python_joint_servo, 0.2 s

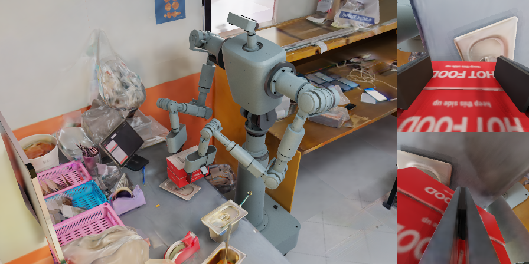R joints 122 -98 -103 -100 6 120 73, 334 -125 90, -1 15 -99, -82 -56 -8, 0. L joints -110 -99 151 -108 -10 107 -158, 331 20 88, 0 -25 -97, 100 3 0, 83. Camera 1138 1238 1348, -46 -68 -56, -83 56 0
right.servo_j([2.123, -1.715, -1.800, -1.750, 0.110, 2.091, 1.283])
right.gripper.move(0.000)
left.servo_j([-1.919, -1.722, 2.644, -1.888, -0.180, 1.859, -2.756])
left.gripper.move(0.083)

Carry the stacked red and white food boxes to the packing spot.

right.servo_j([2.191, -1.746, -1.887, -1.650, 0.142, 2.065, 1.258])
left.servo_j([-1.798, -1.754, 2.579, -1.977, -0.026, 1.945, -2.744])
left.gripper.move(0.081)
